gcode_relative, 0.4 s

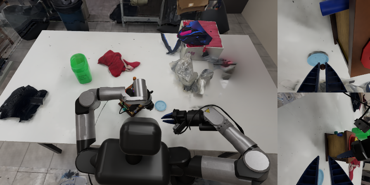R 271 -167 157, 17 79 -59, 46 46 76, 18. L 392 -70 118, 27 -19 -95, 80 58 11, 10. Camera -130 -32 1051, 55 3 -83, 5 -100 0

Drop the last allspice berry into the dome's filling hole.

T1 G91 G1 X0.0 Y0.0 Z0.0 A0.0 B0.0 C0.0 S17.7
T2 G91 G1 X-4.5 Y20.4 Z11.7 A0.6 B-0.2 C0.5 S0.0
